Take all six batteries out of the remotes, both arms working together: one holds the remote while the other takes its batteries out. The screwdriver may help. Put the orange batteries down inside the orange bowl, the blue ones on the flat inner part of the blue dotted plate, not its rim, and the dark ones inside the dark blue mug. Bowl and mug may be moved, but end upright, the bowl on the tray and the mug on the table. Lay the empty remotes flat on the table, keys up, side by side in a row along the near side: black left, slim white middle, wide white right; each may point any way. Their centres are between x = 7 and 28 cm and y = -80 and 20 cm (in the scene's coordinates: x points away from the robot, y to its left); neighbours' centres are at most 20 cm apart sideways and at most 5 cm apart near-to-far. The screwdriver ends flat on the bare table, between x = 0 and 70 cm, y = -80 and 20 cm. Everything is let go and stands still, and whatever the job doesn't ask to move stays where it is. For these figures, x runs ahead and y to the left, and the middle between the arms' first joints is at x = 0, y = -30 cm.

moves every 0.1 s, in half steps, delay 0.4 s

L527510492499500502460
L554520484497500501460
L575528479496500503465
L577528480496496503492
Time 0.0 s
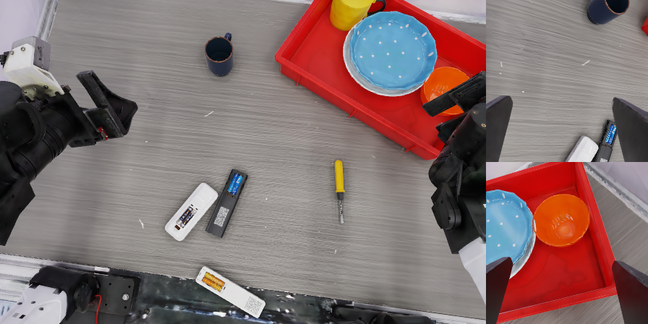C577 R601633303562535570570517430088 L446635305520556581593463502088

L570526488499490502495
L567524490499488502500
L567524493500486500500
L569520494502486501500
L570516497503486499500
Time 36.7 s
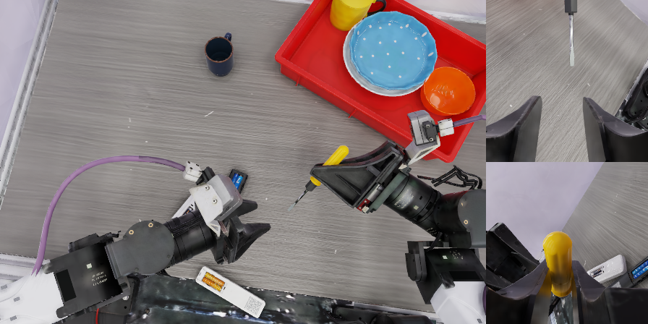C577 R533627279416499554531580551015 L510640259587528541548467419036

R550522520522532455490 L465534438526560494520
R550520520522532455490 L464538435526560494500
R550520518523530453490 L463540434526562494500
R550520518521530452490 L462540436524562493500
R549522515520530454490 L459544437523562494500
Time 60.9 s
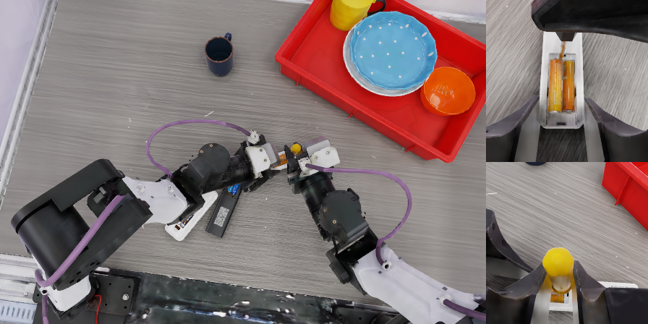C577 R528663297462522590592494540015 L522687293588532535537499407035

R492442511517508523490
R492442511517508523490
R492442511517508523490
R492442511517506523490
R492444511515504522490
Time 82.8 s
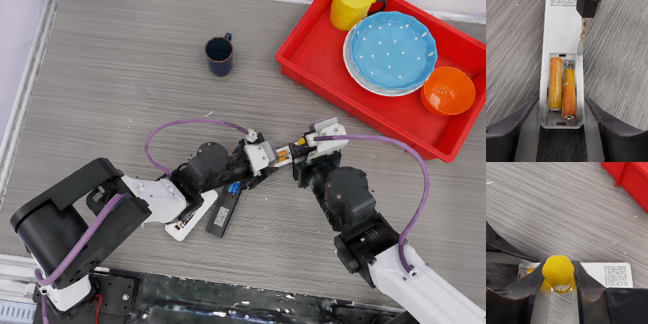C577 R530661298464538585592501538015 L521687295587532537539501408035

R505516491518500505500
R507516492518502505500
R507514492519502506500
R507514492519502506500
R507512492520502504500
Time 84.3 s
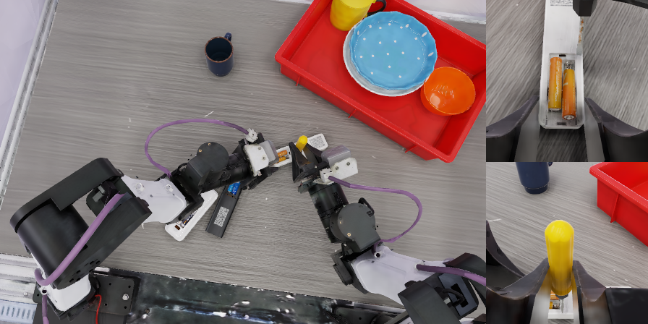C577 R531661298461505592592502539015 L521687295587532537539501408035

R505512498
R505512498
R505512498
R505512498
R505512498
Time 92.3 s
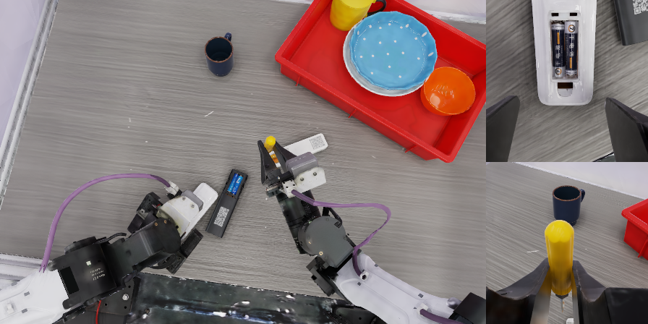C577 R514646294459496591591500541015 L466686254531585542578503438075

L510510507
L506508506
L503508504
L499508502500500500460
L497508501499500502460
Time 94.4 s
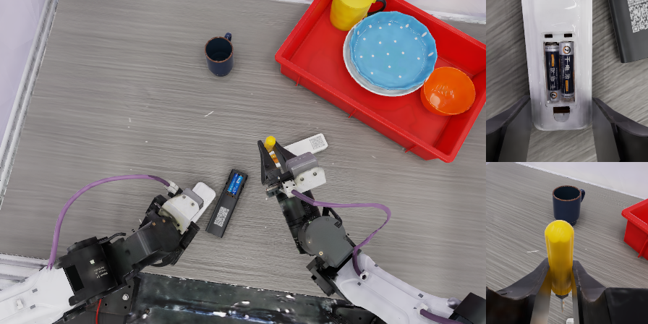C577 R514646294459496591591500541015 L469686256537581547579500438048

L542444582505546496490
L541452576505546496490
L544456583507548495490
L546456586508552493490
L544458583508548493490
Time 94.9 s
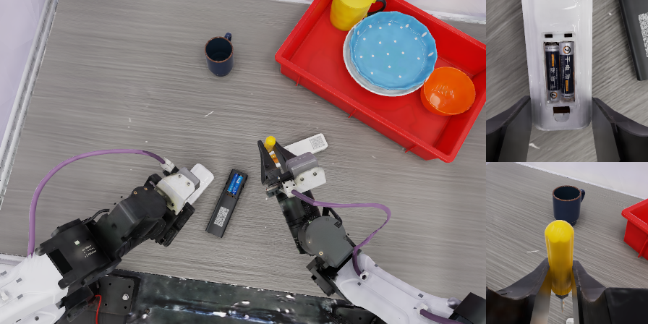C577 R514646294459496591591500541015 L467680267538581545575502434048

L541466588507548495490
L540474585507548495490
L538478577506544494490
L534490575506542494490
L534498568506540494490
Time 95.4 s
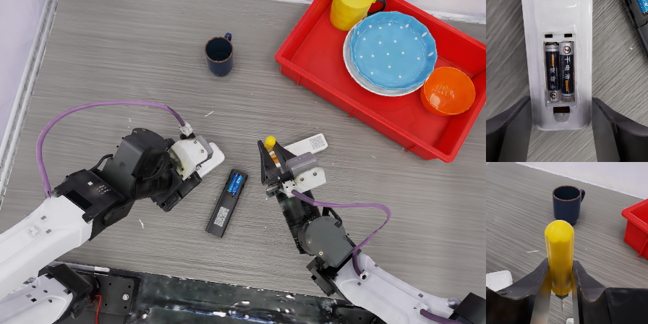C577 R514646294459496591591500541015 L470679282543584532559500419048

L531492551507532492490
L527496535507524490490
L524496520510516490490
L524498518510512490490
L524508518510508490490
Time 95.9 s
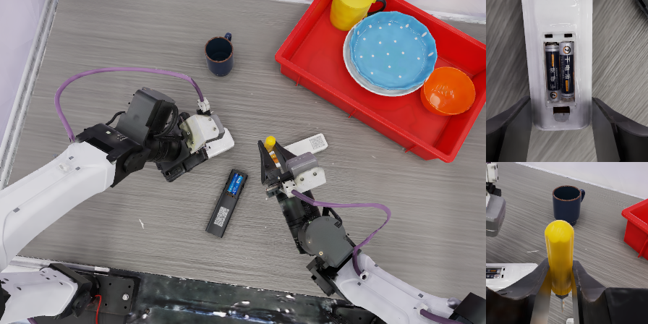C577 R514646294459496591591500541015 L472683295547586521542499409048

L523504512507506490490
L519500510506506489490
L517500507505506491490
L515504506504506493490
L512504502503504495490
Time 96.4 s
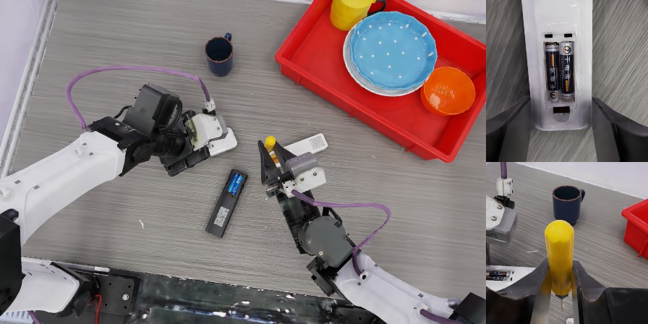C577 R514646294459496591591500541015 L473687297549585519536500407048

L512502502503504495490
L511500501
L511502501502504496524
L509502500502504496524
L510500499502504496521
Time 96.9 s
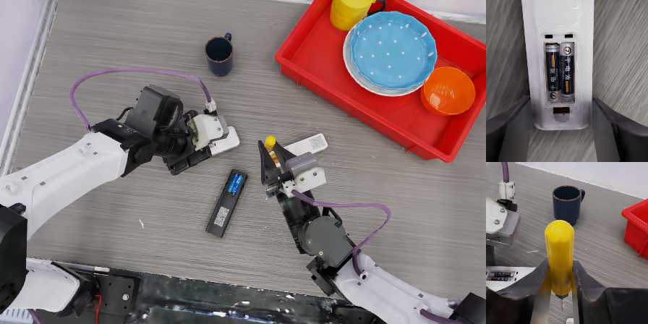C577 R514646294459496591591500541015 L474689298550584520535501406048

L507502492
L505502491
L502502492
L502502492
L501502494
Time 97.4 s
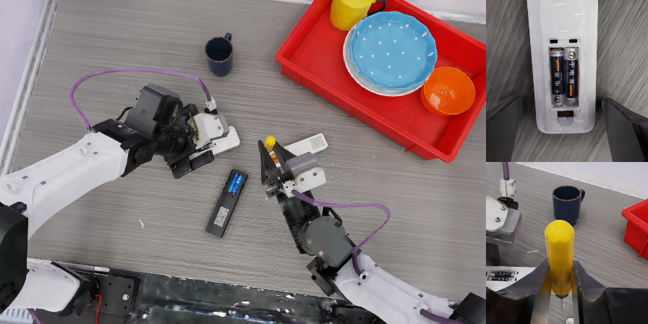C577 R514646294459496591591500541015 L475689299552583521535502406071

L499502493
L498500495502500488500
L496498495507500474500
L497494494512500461500
L496492495514500457500
L496490498515500456500
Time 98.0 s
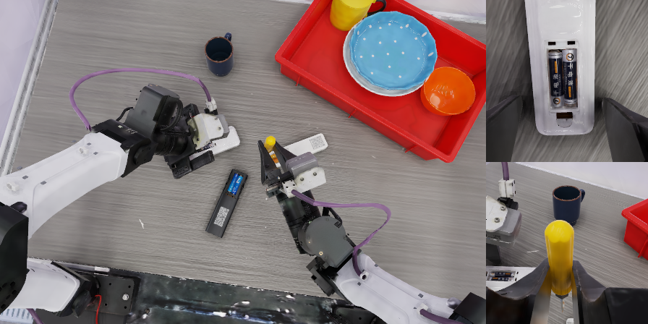C577 R514646294459496591591500541015 L476689299553582521534502406071

L496490498515500456500
L496488498513498455500
L498488499513498455500
L499486502514498453500
L501484503513498450500
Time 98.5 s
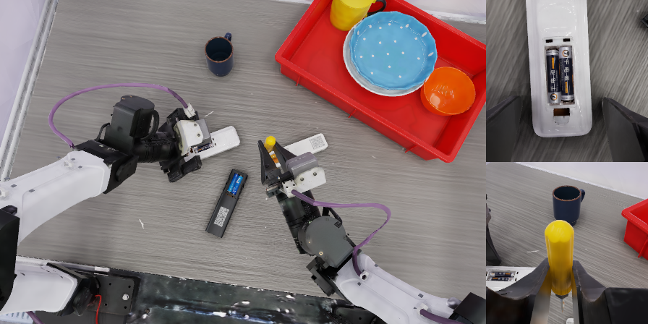C577 R514646294459496591591500541015 L476688299572564527533502406071

L503486504510498465500
L504486505505500478500
L505486507503498490500
L502488508
L504488509
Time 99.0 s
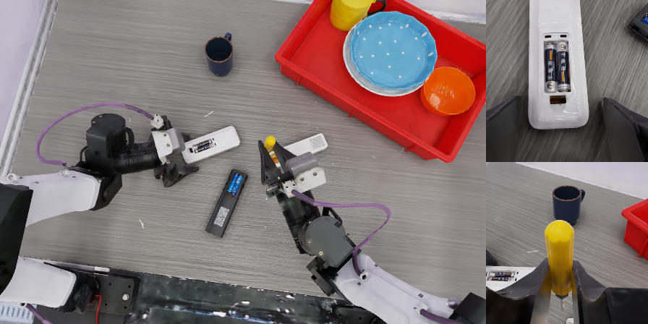C577 R514646294459496591591500541015 L475687298587538532534501406071

L503488511
L503488511
L503488511
L503490511
L501490510
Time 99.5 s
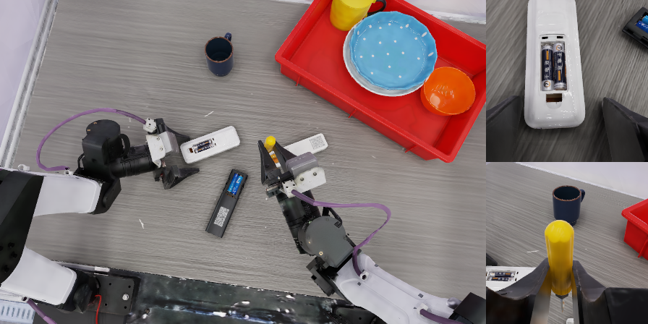C577 R514646294459496591591500541015 L475687297589533532534500406071

L501490512
L501490512
L501490510
L498494512504496500500
L493496512504492500500
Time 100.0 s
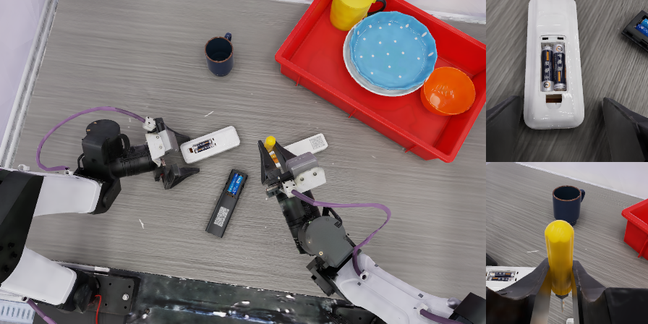C577 R514646294459496591591500541015 L475687297589533532535498406071

L493502510504492500500
L494510506502494501500
L496518500
L496524495
L495520493
L497514494
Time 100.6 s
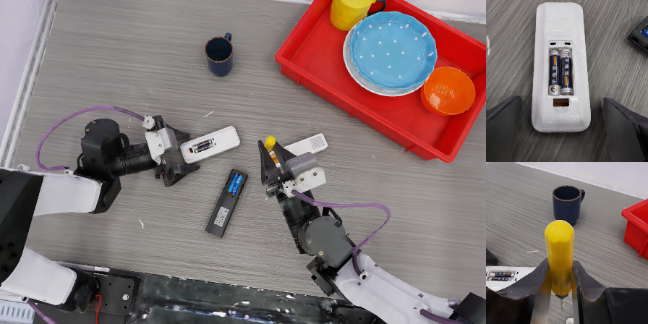C577 R514646294459496591591500541015 L475686299588532535536500407071

R473504508 L495512493499498502463
R445510518496502498490 L495512493497498501463
R429512523 L496514491496498503473
R420516523492502498490 L496514491496500503488
R424524523489504494490 L495514488496500503487
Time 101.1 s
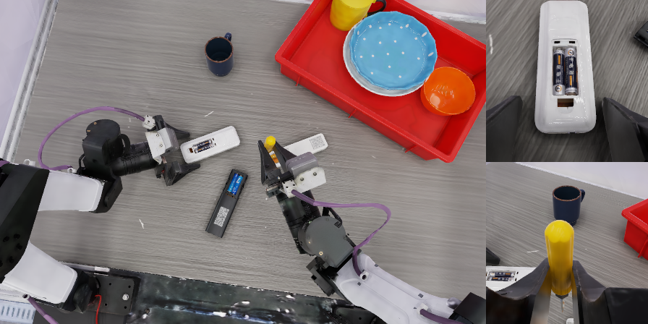C577 R514646294459496591591500541015 L475687300588531536537501407066

R433530523488506493490 L494514490496498503487
R431536522487506491490 L497514489
R436540518487506491490 L496512491
R441538516487504491490 L498512492494500503490
R452536513489504492490 L497512494494500503490
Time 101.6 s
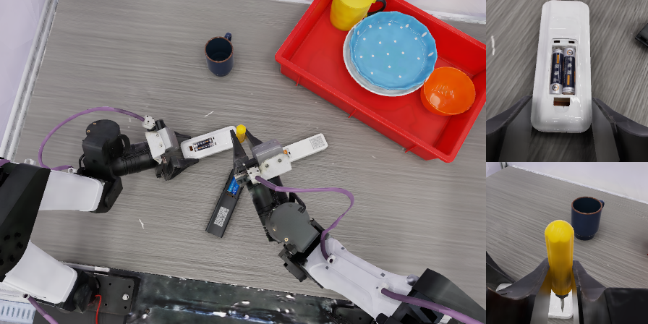C577 R500645299459495591591501541015 L475687300588531536538502407048

R466540509489504492490 L498510492492500502490
R475542505490504493490 L498508492492500502490
R481544501490502493490 L497504494495500502490
R482542499492502493490 L498502495
R488530498494500494490 L498502495
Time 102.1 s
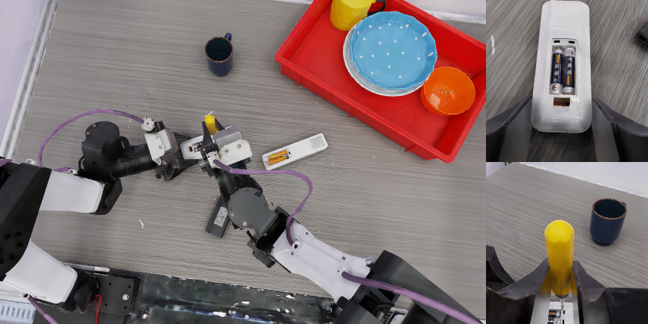C577 R487648304460499592592501540015 L475687300588530537538503407048

R490528497495500497490 L497502494
R494526494495500497490 L498502495
R496530495 L498502495
R496532495 L497502494
R496524495 L498502495
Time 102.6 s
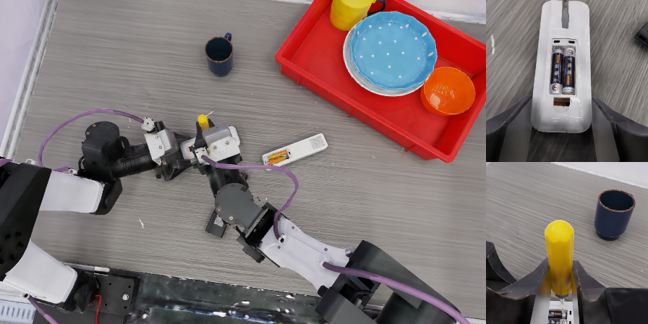C577 R484653305462502592592500538015 L475687300588530537538503407048

R496516495 L498502495
R497506494 L499502497
R497504494
R497506494
R497506494
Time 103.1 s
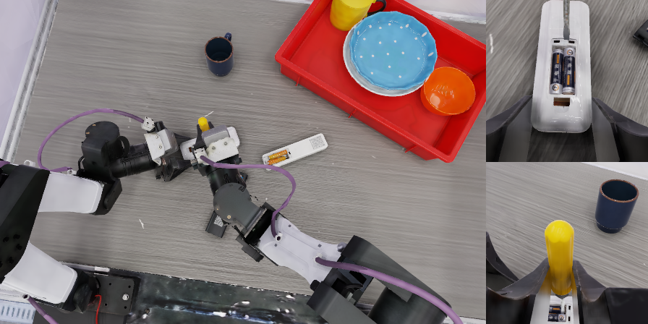C577 R484657305462504592592499538015 L475687299588531536538502407048

R497506494
R497506496
R501506498
R502506501
R502504501
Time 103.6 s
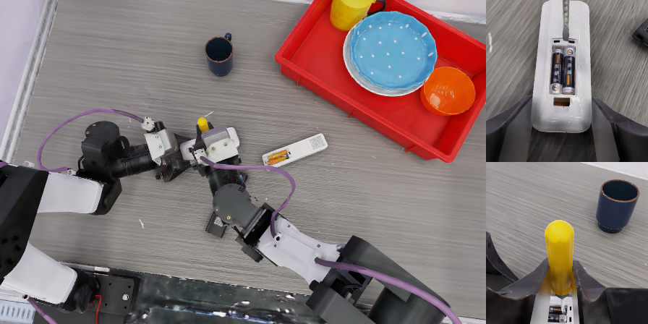C577 R484656305462503592592500538015 L475687299588531536538501407048

hold
hold
hold
hold
R501508498500504500490
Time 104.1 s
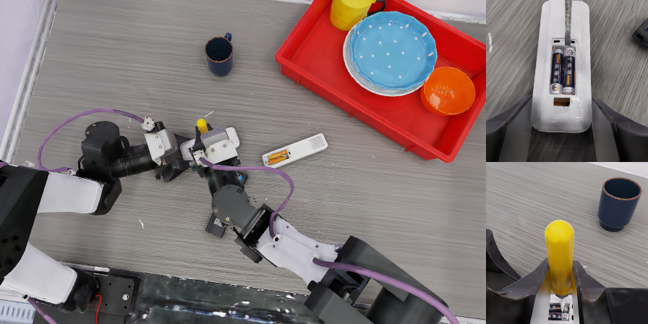C577 R484657304462504592592500538015 L475687299588531536538501407048

R500512496500506500490
R500516496500508500490
R498512495
R497506496
R500502500
R498504499
hold
R498502499
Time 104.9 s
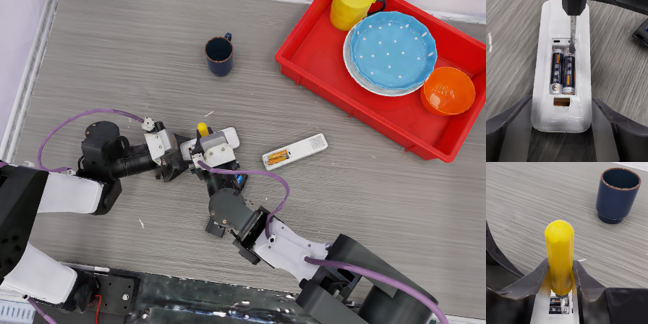C577 R484660303464505593593499536015 L475687299588532536538501407048

R496502498
R496504498
R496502498
R496502498
R496502498
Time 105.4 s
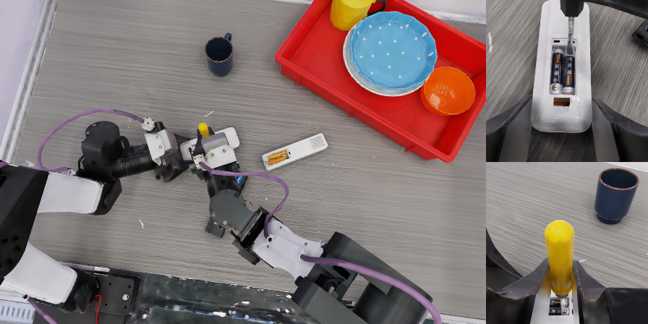C577 R484661304465503594594500535015 L475687299588532536538501407048

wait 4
R505504503
R511506506
R519508508
R525508509
R529508509
R535508510
R537508511
R538508509
R531508505
R528506504
R522514501497502494490
R519520499497502494490
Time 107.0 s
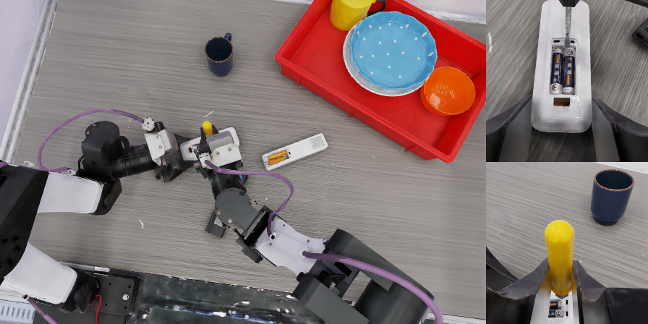C577 R486661305465502594594501535015 L475687299588532536538501407048

R516524495497502494490
R513528493497502494490
R511534492497502494490
R510538494497502494490
R508542493497502494490
R507540492496500491490
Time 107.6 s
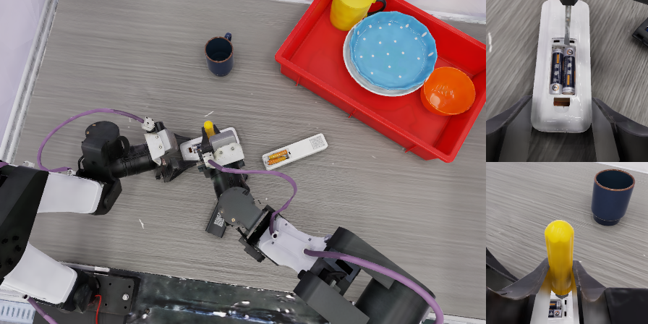C577 R486661305464502593593502536015 L475687299588532536538501407048

R505540491494500490490
R505540491492498489490
R505540491491498488490
R503540490491498486490
R503540490491498486490
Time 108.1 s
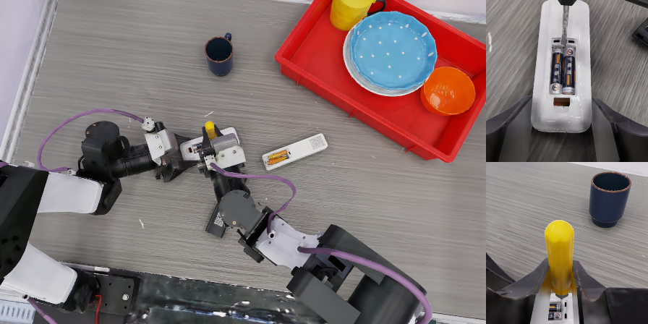C577 R487661305466499594594504534015 L475687299588532536538501407048

R505540491491498486490
R505538491491498488490
R505538491491498488490
R505536491491498488490
R505536491492498489490
R504534493492498489490
R504532493492498489490
R504532493494498490490
R504530493494498490490
R504530493493500492490
R503528495493500492490
R503528495493500492490
R503528495494500490490
R503526495494500490490
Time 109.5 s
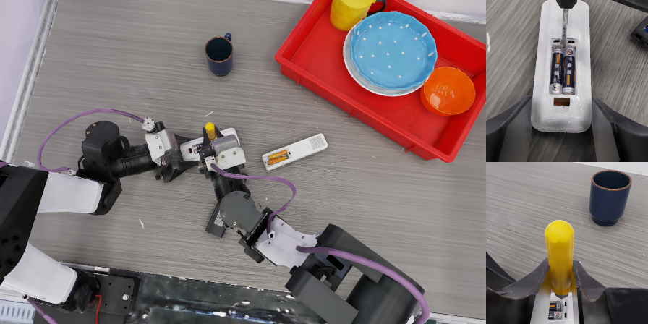C577 R487662305466499594594503534015 L475687299588532536537501407048

R505526496493500492490
R504526497493500492490
R504524497495500493490
R504524497495500493490
R504524497495500493490
R504524497495500493490
R504522497495500493490
R504522497495500493490
R504522497495500493490
R504522497495500493490
R504522497495500493490
R504522497495500493490
R504522497495500493490
R504522497495500493490
R512518504489500508490
R519516508483500523490
R528518511480500537490
R534520514475498546490
R528518511479498539490
R527520510480498537490
R525518509480500532490
R523518508480500532490
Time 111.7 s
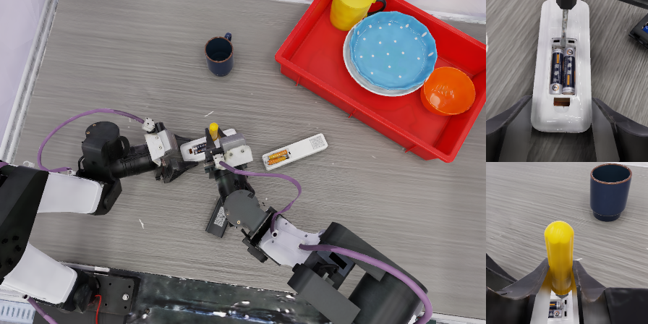C577 R488663305465500594593512534015 L475687298588531535537501407048

R522518510480500532490
R522520510482500533490
R522520510481498535490
R520518509483498532490
R514516508485498524490
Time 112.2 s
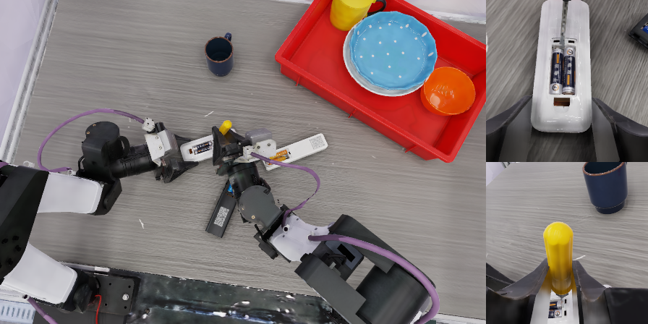C577 R492664306465499594588533533015 L475687298588531535537501407048

R509514505489500517490
R507504508496500507490
R505500507
R505500507
R503498506
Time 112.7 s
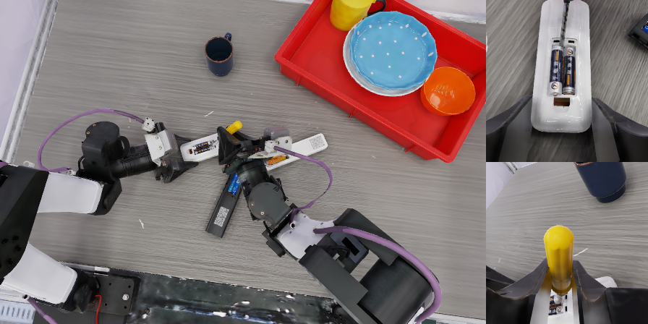C577 R495667307464501593581550530015 L475687298588531535537500407048

R503498506
R502498505
hold
hold
hold
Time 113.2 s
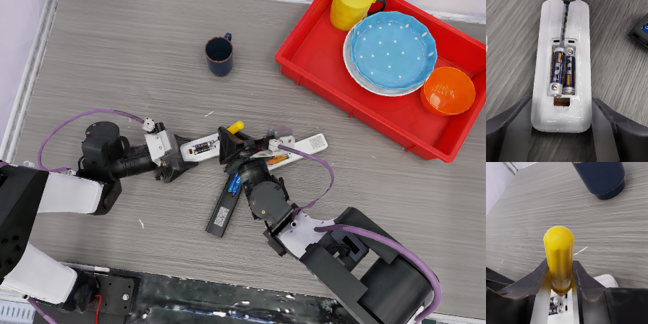C577 R495668307465502593580553529015 L475687298588531535537500407048

hold
hold
hold
R504500505499500506490
R508502507495502513490
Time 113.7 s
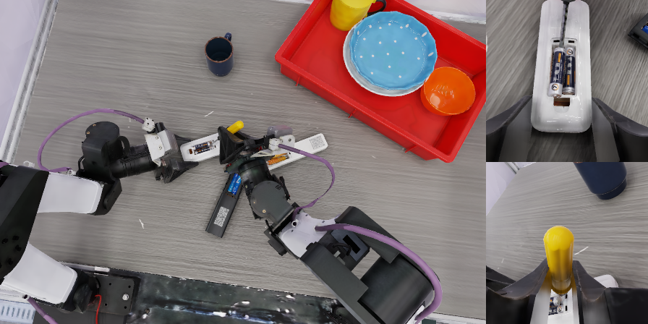C577 R495668307463502593579553530015 L475687298588531535537500407048

R509502505495502513490
R509502505496502512490
R507500504498502508490
R506500501498502508490
R506500501499504506490
R506500501499504506490
R506498501499504506490
R506498501
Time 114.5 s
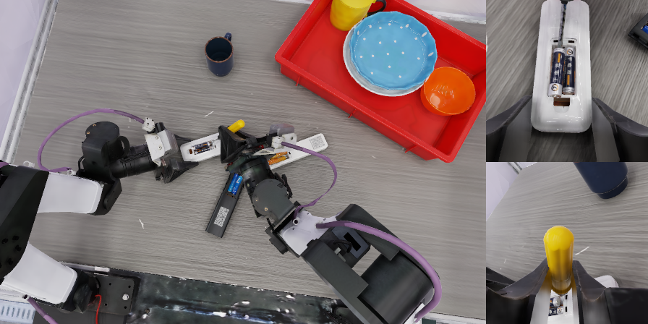C577 R496668308463502593577556530015 L475687298588531535537500407048

R504498500
R504498500
R503496499
R503496499
hold
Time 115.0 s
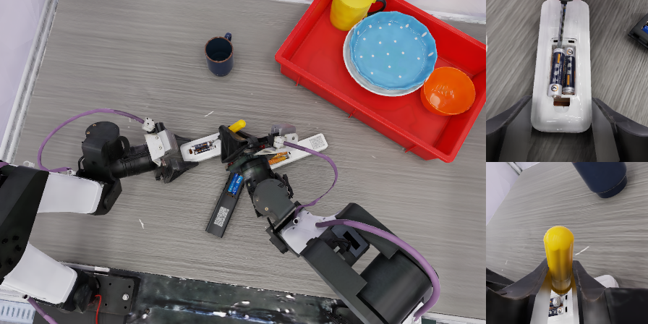C577 R496669308463502593576558529015 L475687298588531535537500407048

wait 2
R502478505504500493490
R504460514505500487490
R501442512510500473490
R497426510515500463490
R487414507522502455490
R482404508527504451490 L496500503
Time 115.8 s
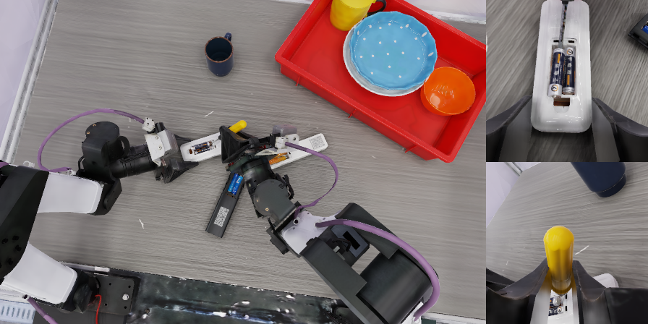C577 R496669308463502593576558529015 L475687298588531535537500407048

R474400506531506451490 L496500503
R471396507535508453490 L496500503
R474404506532510465490 L496500503
R478410506530510478490 L496500503
R480414507526510489490 L496500503
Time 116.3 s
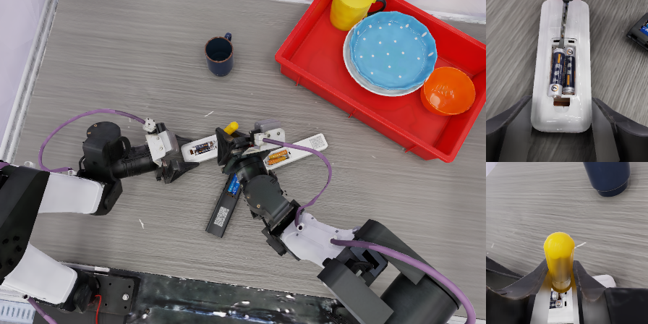C577 R493665306460511591587536534015 L476687298588531534536500407048

R480416507525510495490 L496500503
R478420506525510500490 L496500503
R474422506524508502490 L496500503
R478424511523508508490 L496500503
R478428511521506511490 L496500503
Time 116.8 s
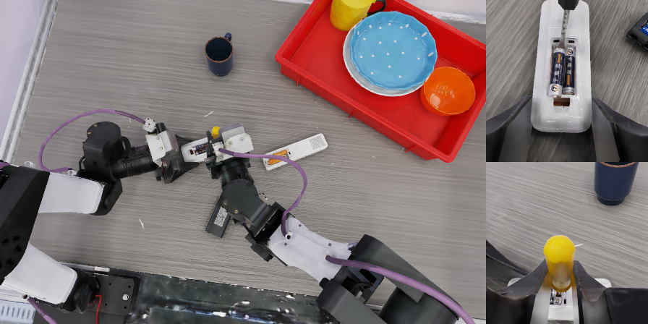C577 R488663304462514591592508538015 L476687298588531534536500407048

R480432512519506515490
R480434512518506517490
R482440513516506520490
R483444514515506522490
R483448514514506524490
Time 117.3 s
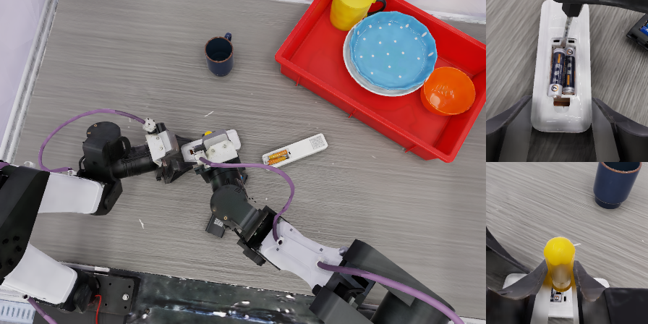C577 R486663302463514592593495538015 L476687298588531534536500407048

R485448515514506524490
R485446515513504523490
R486444513513504523490
R486446513511504522490
R486446513511504522490
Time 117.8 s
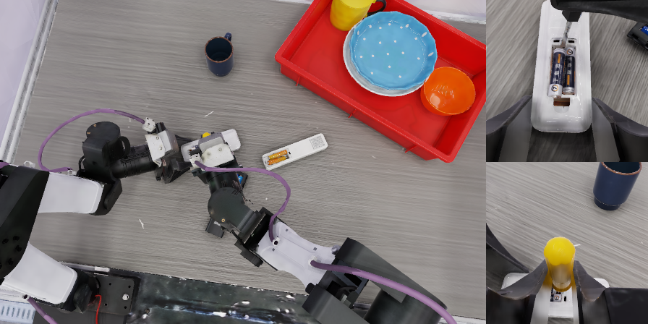C577 R485664302464512592593493537015 L475687298588531535536500407048

R486446513511504522490
R486446513511504522490
R489446512509504521490
R491448509510502519490 L504500497
R490450506510500519490 L504500497
R491454504509500516490 L504500497
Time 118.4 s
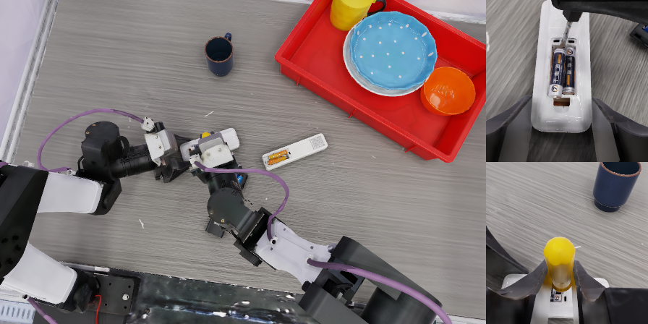C577 R485664302465511593593493536015 L475687299588531536537500407048

R489460503509498514490 L504500497
R490468501506496510490 L502500496
R491474500505496507490 L505500496
R492478498503496506490 L506500494
R495486497 L506500494
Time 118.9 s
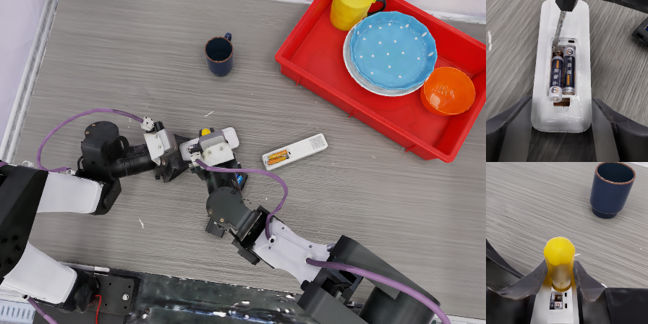C577 R485661304467508594594496534015 L475687299588532536538501408048

R497492496 L504500493
R497494496 L506500494
L504500493
R499506497 L504500493
R499510497 L505500496
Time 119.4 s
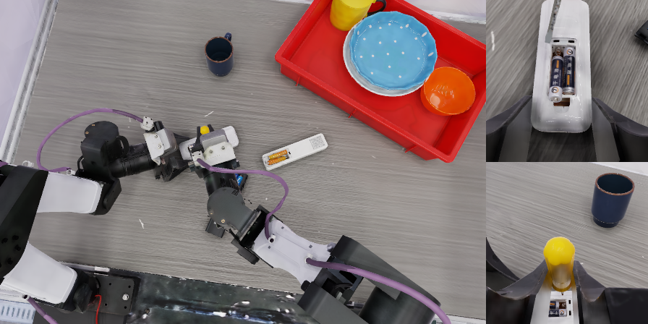C577 R484658304467504594594500533015 L475687299587532537538501408048

R501512498 L503500495
R501512498 L503500495
R501510498 L503500495
R503510499 L503500495
R503508499 L503500495
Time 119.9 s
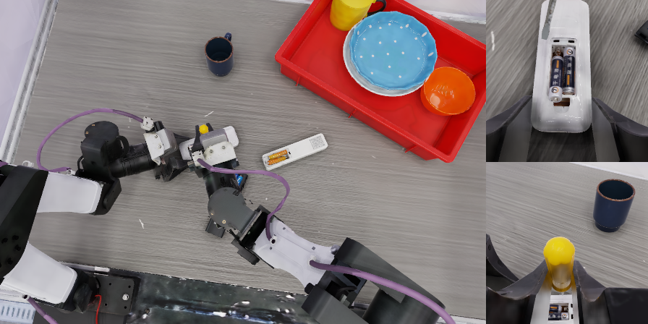C577 R484656304466503594594501534015 L475687299587532537538502408048

R503506499 L502500496
R503506499 L502500496
R502504501 L502500496
R502504501 L502500496
R500504500 L502500496
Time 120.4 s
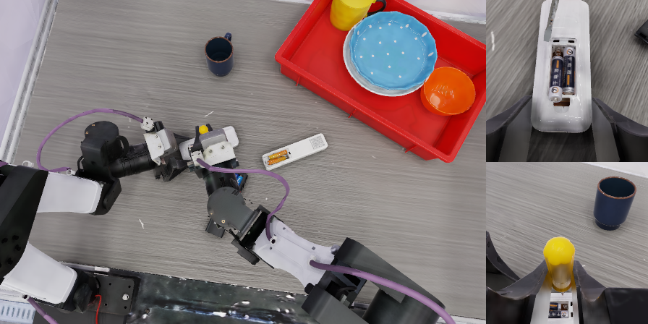C577 R484657304466504594594500535015 L475687299587532537538502408048

R500504500 L502500496
R502504501 L502500496
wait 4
R499504506487500495490
R496504512475500491490
R491500516465498485490
R488482518461498488490
R496484507471500491490
R507502490479500493490
R511520483488500493490
R509522487491502495490
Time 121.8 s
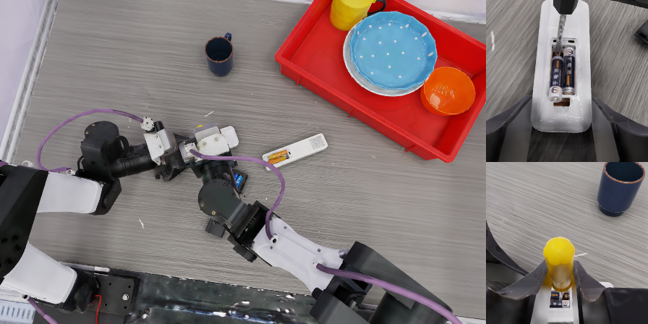C577 R482659305465516592593499536015 L475687299587532537538502408048

R509518491
R507518495
R507520495
R506522494
R506524494
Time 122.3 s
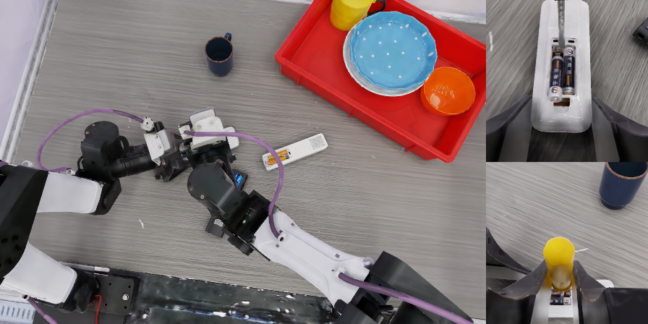C577 R482658305466526590593499536015 L475687299588531536538501407048

R503522495
R502524496
R501520498
R501520498
R499520497
